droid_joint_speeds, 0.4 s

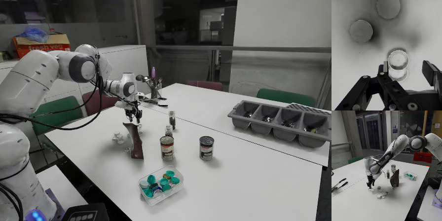R joints 12 48 11 -85 -9 134 13, 670 258 62, 1 2 -100, -23 97 1, 56. Camera 30 -659 636, 66 63 -42, 67 -74 -6

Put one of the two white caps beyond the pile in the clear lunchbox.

[-0.02, 0.01, 0.03, 0.01, -0.03, -0.01, 0.01, 0.37]
